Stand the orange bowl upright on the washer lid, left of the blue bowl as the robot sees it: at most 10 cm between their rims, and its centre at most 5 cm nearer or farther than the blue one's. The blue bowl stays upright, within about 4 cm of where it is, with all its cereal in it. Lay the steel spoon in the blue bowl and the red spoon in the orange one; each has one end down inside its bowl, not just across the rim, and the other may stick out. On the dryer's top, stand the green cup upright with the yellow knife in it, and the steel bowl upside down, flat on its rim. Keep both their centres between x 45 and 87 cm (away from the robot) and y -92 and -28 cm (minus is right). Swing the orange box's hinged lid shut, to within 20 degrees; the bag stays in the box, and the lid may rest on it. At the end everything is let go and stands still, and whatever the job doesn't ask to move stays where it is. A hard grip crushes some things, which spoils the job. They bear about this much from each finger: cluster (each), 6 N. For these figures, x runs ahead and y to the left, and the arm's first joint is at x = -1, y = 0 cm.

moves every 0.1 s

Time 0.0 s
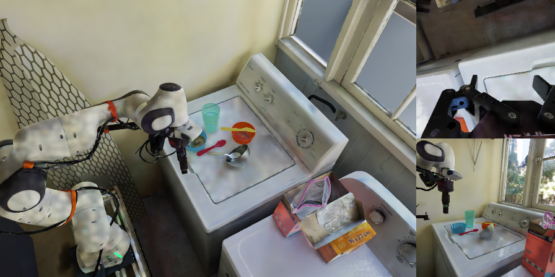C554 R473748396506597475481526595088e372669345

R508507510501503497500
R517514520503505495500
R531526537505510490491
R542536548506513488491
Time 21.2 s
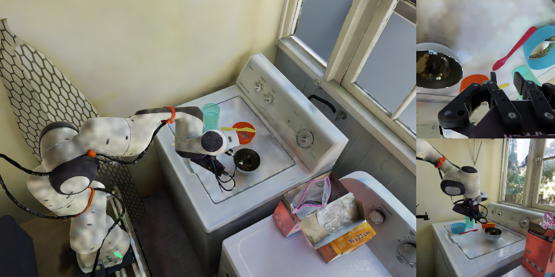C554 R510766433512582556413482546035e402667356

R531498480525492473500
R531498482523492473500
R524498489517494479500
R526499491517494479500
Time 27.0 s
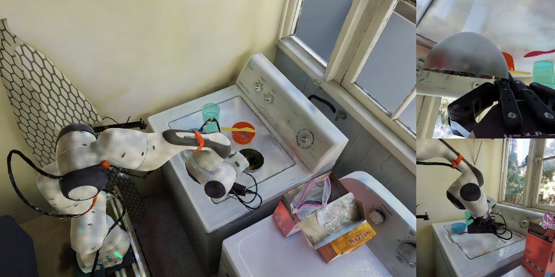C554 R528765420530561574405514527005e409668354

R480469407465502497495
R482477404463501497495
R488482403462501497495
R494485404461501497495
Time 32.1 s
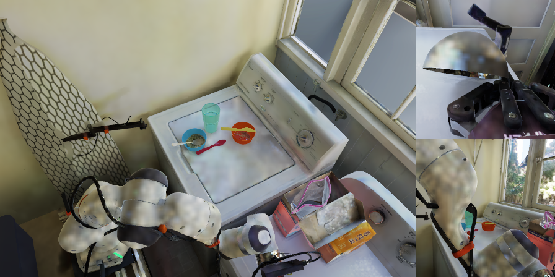C554 R560787269521530407403492476005e452693332

R505504499
R505501499
R505501499
R505501499
R505501499
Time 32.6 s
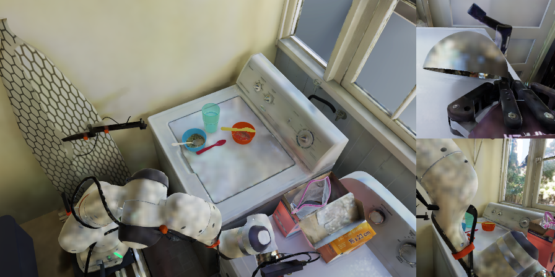C554 R560788269521530407403493476005e453694332

R505501499501500500521
R503501499501500500521
R502501500501500500520
R500501500501500501511
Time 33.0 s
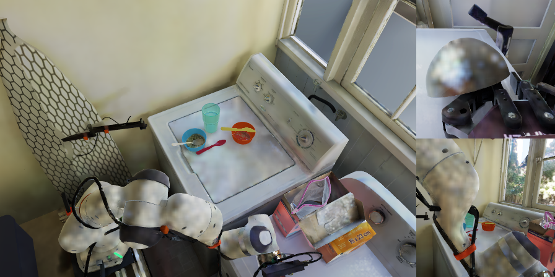C554 R561787269521529407403493476024e453695332

hold
hold
hold
hold
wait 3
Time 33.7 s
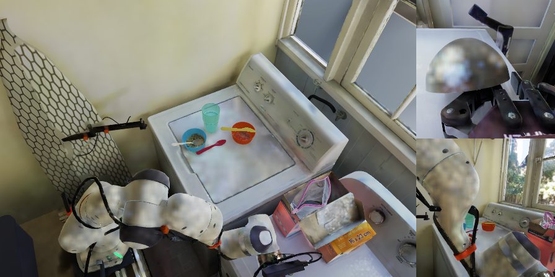C554 R561788269521529407403493476026e453695332

R497504505506500502500
R494507510510500502500
R492507513513500502500
R490504515514500502500
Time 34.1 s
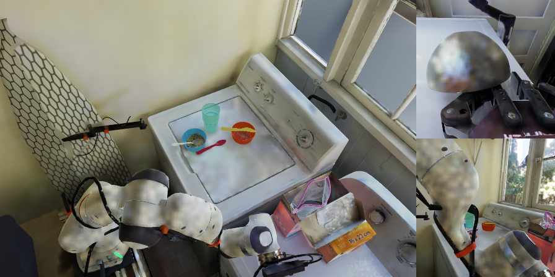C554 R561791272520538410403493476026e453694332

R486501518515500502500
R482499521516500503500
R479491525516499503500
R478483527516499503500
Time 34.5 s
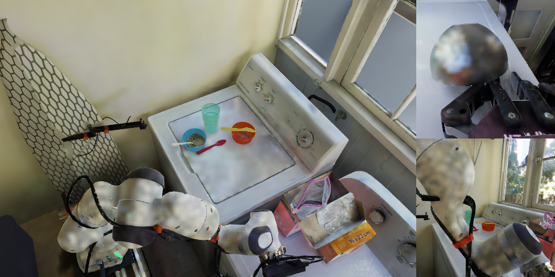C554 R559792277518553417403495476026e449690332

R478469531518500500500
R479459534521501497500
R483460533523503490500
R486465530523506483500
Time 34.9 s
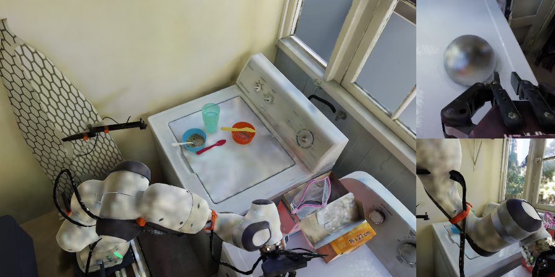C554 R559782287521569430403507478026e440683333

R488476526523509479500
R489485524524511477500
R490490525525513477500
R491491525526514477500
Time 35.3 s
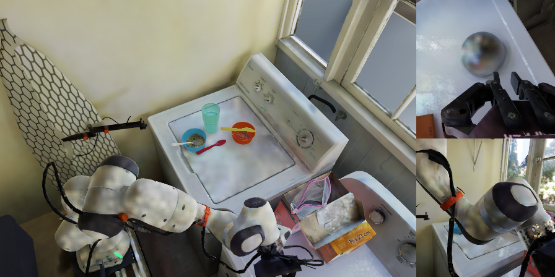C554 R560776293533578447406533492026e432677334

R491490526527515478500
R491489526527516478500
R491489527528516480500
R491489527528516481500
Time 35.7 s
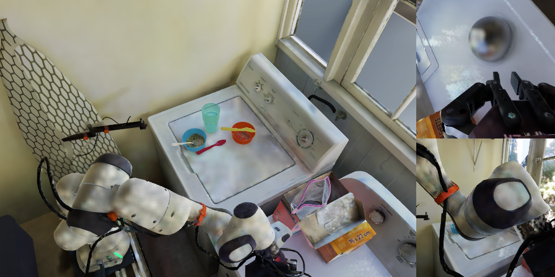C554 R563772300546582465417553517026e428675334

R491490527529516482495
R491490527529516483495
R491491528530515485491
R491492528530514486494
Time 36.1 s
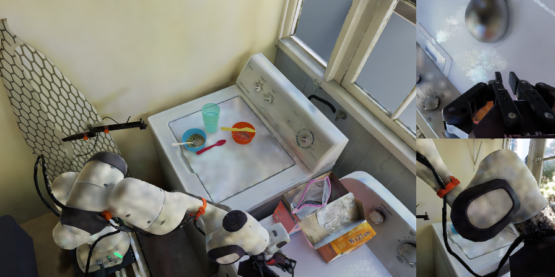C554 R565767307558580483434558547017e424673334

R492492528530512487489
R492493527530511488493
R492493527530511489490
R494493527531510490495
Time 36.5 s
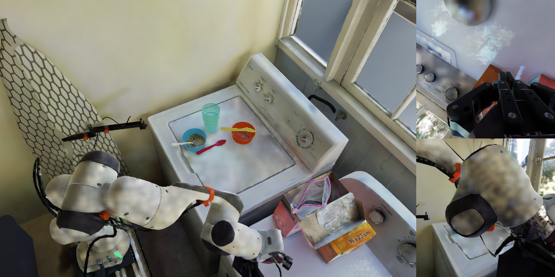C554 R565763314568573500450547573005e421673332

R498492528533509490494
R502491528534508490500
R506489528535508489500
R508487528536507489500
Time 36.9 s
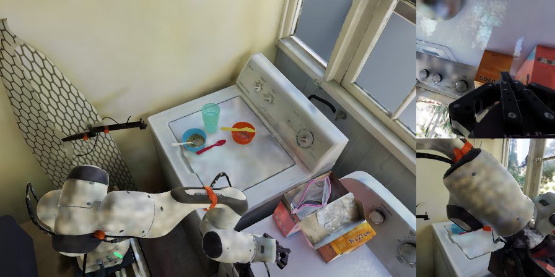C554 R566761320576564513463524590001e418675320

R508486528533505490500
R507485526530504490500
R505487520521501493499
R502489516513499495499
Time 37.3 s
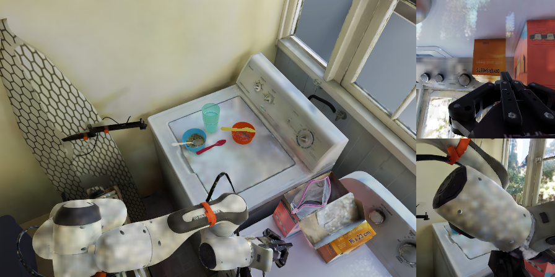C554 R568760325581553524470502596001e417685302

R500490512507498496499
R500488510503498497499
R499488509500498498499
R499489508
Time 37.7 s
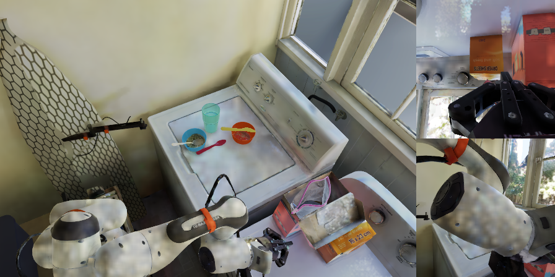C554 R568759326582550527470498595001e417688298

R498491506
R498496503
R497500501
R497502499
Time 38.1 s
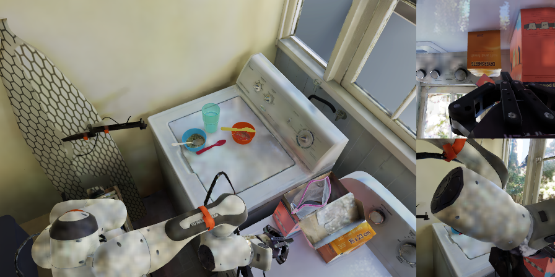C554 R568757328582549528469499595001e417688298

R498502499
R499501500
hold
hold
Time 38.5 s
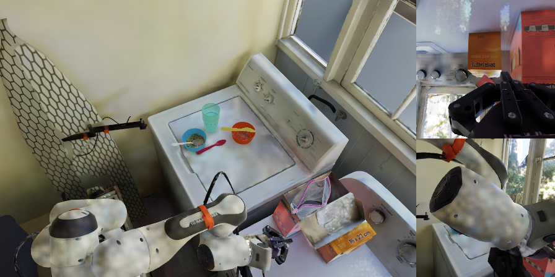C554 R568757327582550527469500595001e416687298

hold
hold
hold
hold
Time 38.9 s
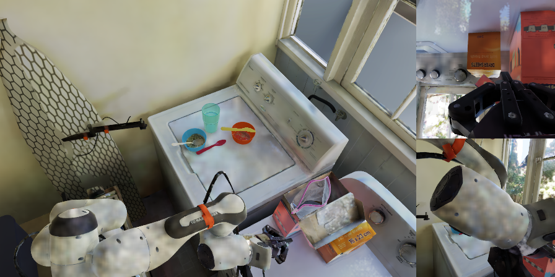C554 R568757328582550527469500595001e416687299

hold
hold
hold
R512507505501498500499
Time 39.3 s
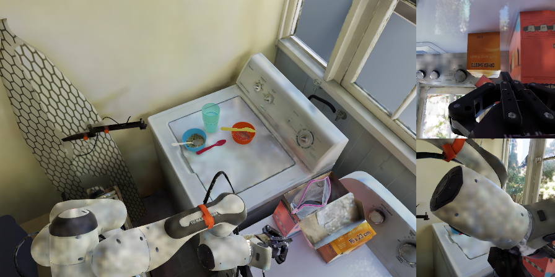C554 R567757328582551527469499595001e417687299

R524513511501496500499
R532516514500496499499
R536515516500496498499
R536514516500497498499
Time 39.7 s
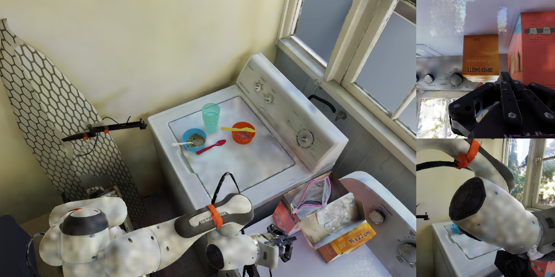C554 R573761331580552530466499594001e423689300

R535515513501498498499
R527512508
R519509505
R514501499
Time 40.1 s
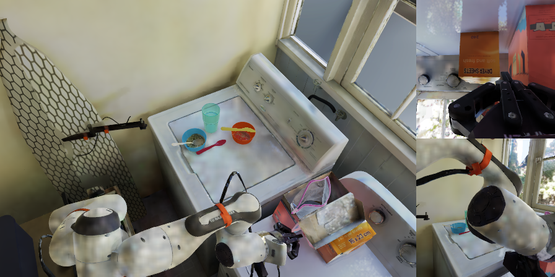C554 R579763333580551530465499594001e429691301

R512495494
R512487490
R512480487
R510473488
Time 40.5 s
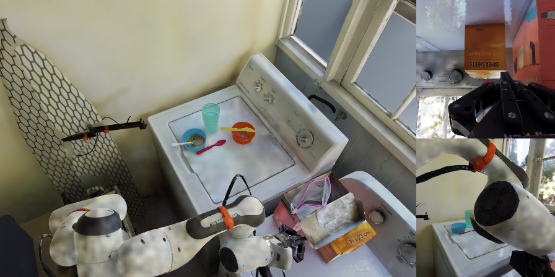C554 R583759330581549532465498594001e429691302

R507469490
R502466495
R499465499
R494467504497500502499
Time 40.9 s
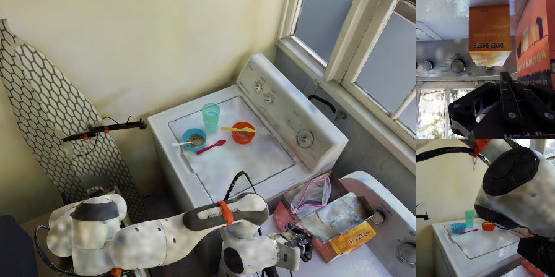C554 R585747328582548532464498593001e427686307

R491469507498500502499
R487472514498500502499
R484473521
R479477530
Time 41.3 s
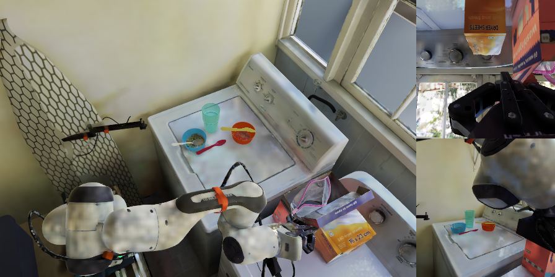C554 R584736332582548532464499593001e423680314

R475483537
R473492543499501503499
R473497546498501503499
R476503546498502503499
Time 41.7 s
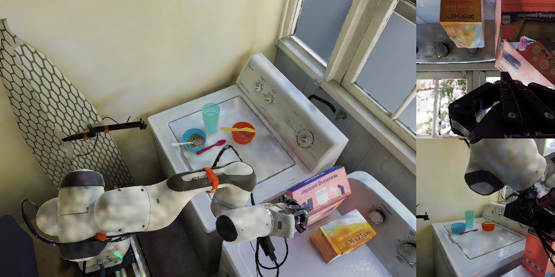C554 R579730347580548535461498592001e419675321

R480505544498503502499
R484508537498504501499
R487509532498504501499
R491512519498504500499
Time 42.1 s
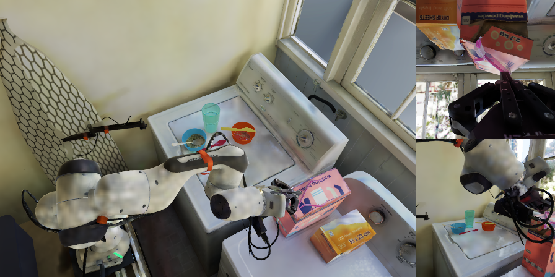C554 R574731360579550534461498592001e418673327

R495515510499504499499
R497517503499504499499
R499520500500503499499
R500515498
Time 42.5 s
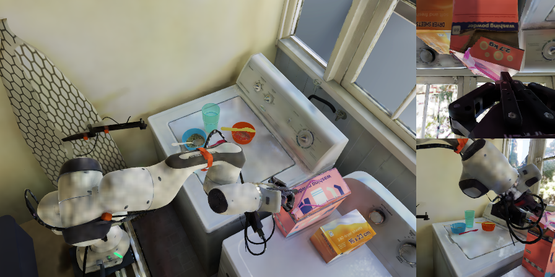C554 R574735363580551532463499593001e419673328

R500510498
R499509498
R499508498
R499508498
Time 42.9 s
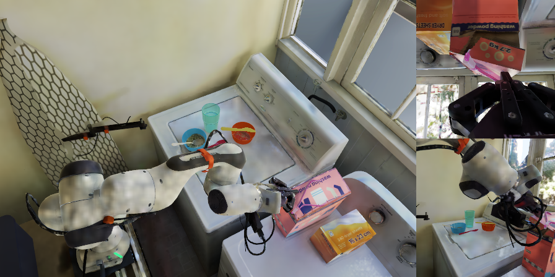C554 R574735363580550532464498593001e420674326

R499508498
R498508499
R498508499
R497508499
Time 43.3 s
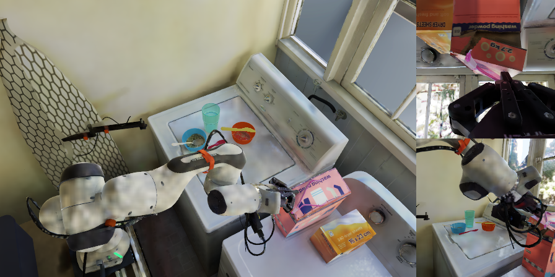C554 R574736363581549532464499593001e420674325

R497507499
R497506499
R497505499
R498504499
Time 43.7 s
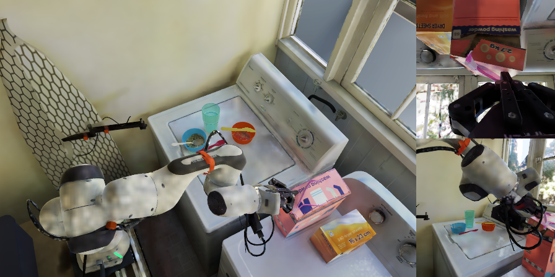C554 R574737363581549532464499593001e421675324

R498503499
R499502499
hold
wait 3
R496485497
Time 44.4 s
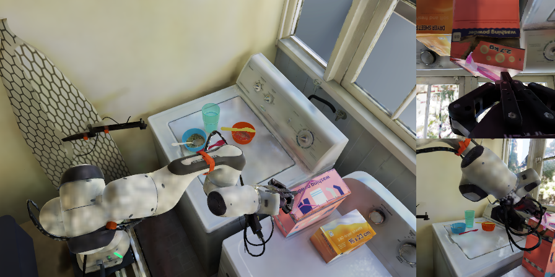C554 R574737362581550532464499593001e420674324

R493471494
R494459505499500502499
R498448518499500504499
R508455548498502508499
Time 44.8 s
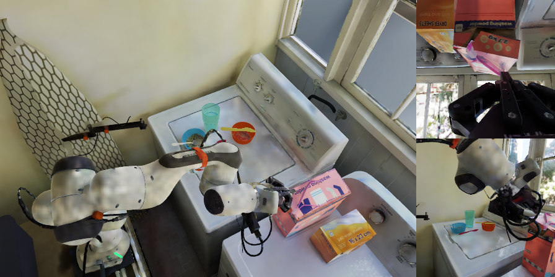C554 R571732361580551533463498593001e414671328

R517465573497503512499
R522478590495504515499
R523482596493504517499
R518483596492505517499
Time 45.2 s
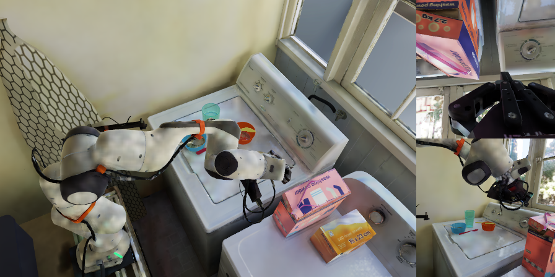C554 R571729387569565533463492593001e415669355

R512480595492505517499
R500480594492505516499
R491481593492505517499
R481482589492505517514
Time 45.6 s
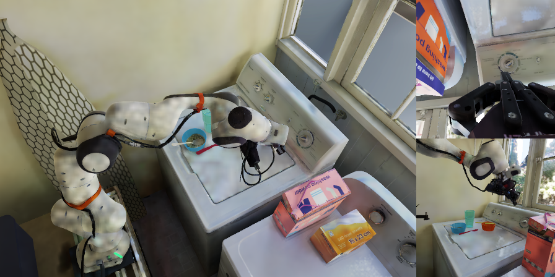C554 R568732415554580527466490594002e417675377

R474484586492505517500
R466486582492505516513
R460488579492505516500
R453490575493505516512
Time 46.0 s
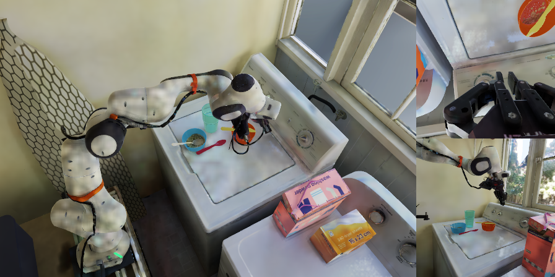C554 R555737438536591521471490595017e417682390

R447492571493505516511
R440495563493505515514
R435496557493504514506
R429497550494504513507
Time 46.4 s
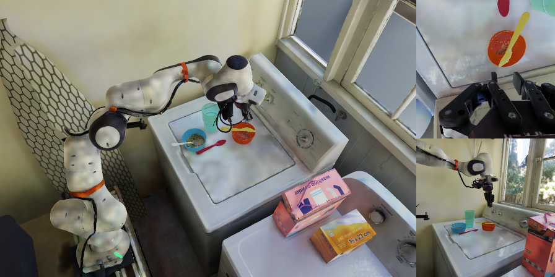C554 R536744456517598513476491597033e415687398

R425498545494503513500
R424498538495503512500
R425498533496503511500
R437496524497503508500
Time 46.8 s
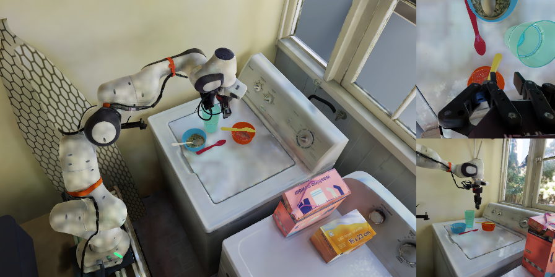C554 R514752468503600507480493598035e409687401

R448493517497502506500
R467485509499502503500
R482479504
R492475501
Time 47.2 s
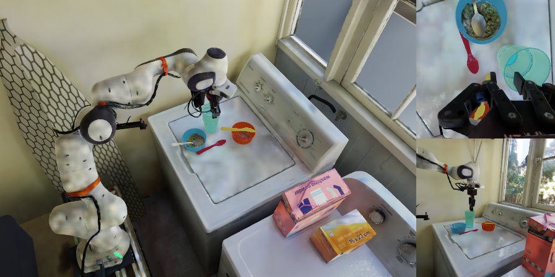C554 R504756471498600505481495598035e405687402

R495473500
R494473502
R494475504
R495480504
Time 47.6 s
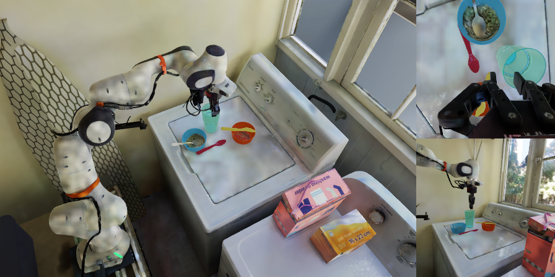C554 R503750470499600506482494598035e405685400

R498489504
R500497503
R502503502
R502506502
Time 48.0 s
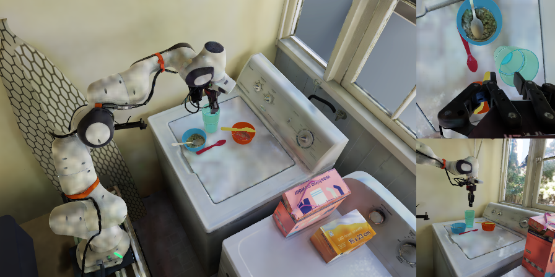C554 R502748471499600507482493598035e405684398

R502505501
R503504501
R504503500
R504502500
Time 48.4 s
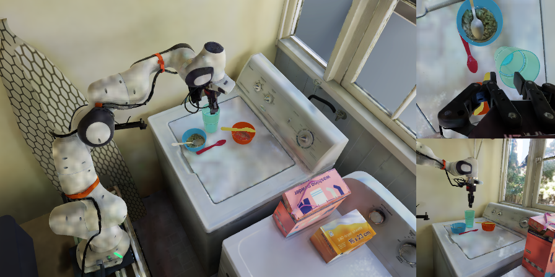C554 R502749471499600506482494598035e405684399

R504500500
R503499501
R501499502
R500499502
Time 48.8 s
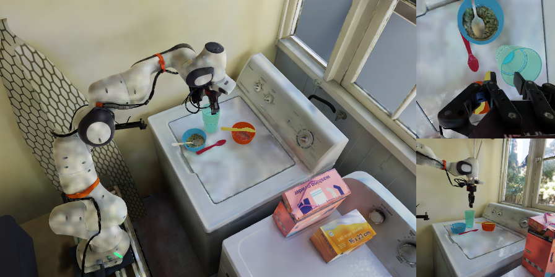C554 R503749471499600505482494598035e405685399

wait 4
R500513502
R500526503
R500534503
R501538504
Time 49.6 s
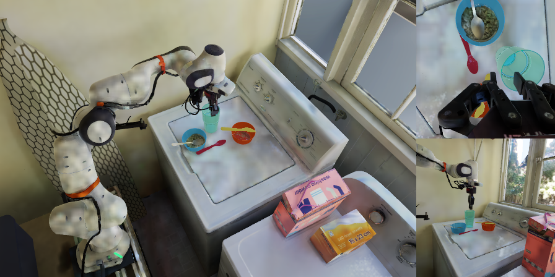C554 R503754471499600504482496598035e405686400

R501537503
R501534503
R500523502503498500500
R500514502503498500500
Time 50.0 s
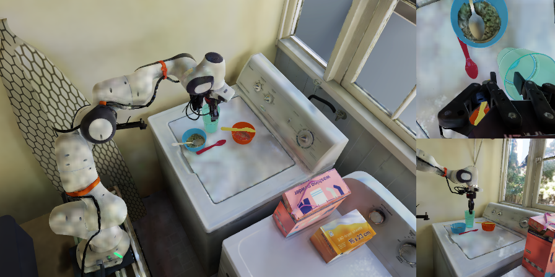C554 R503763472499600503483497598035e404688403

R500506502503498500500
R499502502503498500500
R499502502503498500465
R499502502503499500465
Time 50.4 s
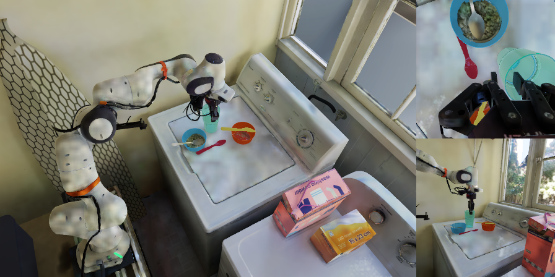C554 R503763472499600504482496598028e404688403

R499502501503499501468
R498501500502499501477
R498500499501499501486
R498499499501500500495
